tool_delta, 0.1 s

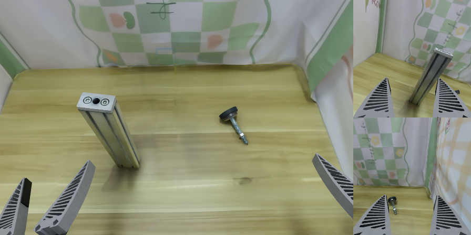R 297 377 138, -4 33 94, 100 -1 4, 119. L -210 399 117, -2 38 92, 94 -30 14, 119. Camera 637, -1 86 50, 100 1 0

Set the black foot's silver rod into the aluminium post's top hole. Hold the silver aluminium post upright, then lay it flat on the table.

R495496509502498499461 L500501503497500503500
